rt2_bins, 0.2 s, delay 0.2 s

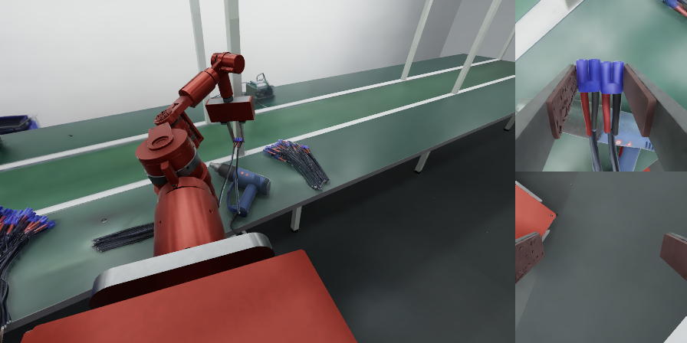R 369 -414 157, 13 -6 -99, 61 -78 13, 94. L 266 904 151, 19 10 -98, 88 -46 13, 35. Base. Head 71 34. Camera 68 56 609, 25 77 -58, 95 -31 0

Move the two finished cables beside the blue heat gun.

0 128 128 128 128 128 128 0 144 139 96 123 130 174 174 128 128 128 128 128
